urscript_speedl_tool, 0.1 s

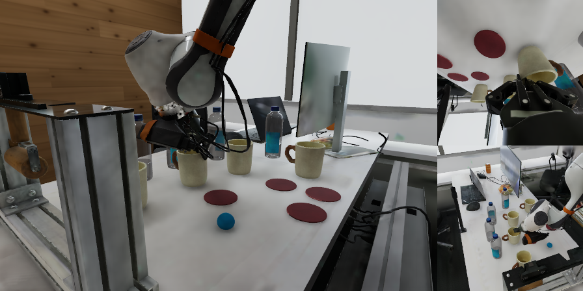R -44 204 688, 32 82 48, -80 -3 59, 10. Camera 303, 0 25 97, 100 0 0

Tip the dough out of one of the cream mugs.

speedl(in_tool([-0.010, -0.009, -0.024, 0.00, 0.00, 0.00]), a=5)
rq_move(128)
